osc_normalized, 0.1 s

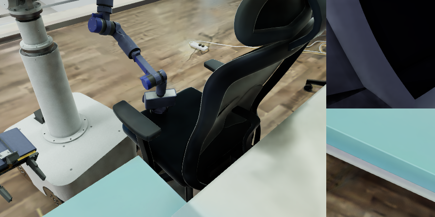R 428 -425 813, 92 -1 -40, 11 -95 28, 82. L 286 288 496, -23 21 -95, 66 75 1, 76. Camera 906 -510 1353, -46 62 -64, 80 60 0

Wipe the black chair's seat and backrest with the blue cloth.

[0.000, 0.000, 0.000, 0.000, 0.000, 0.000, -1.00, -0.002, 0.001, -0.001, 0.000, 0.000, 0.000, -0.61]
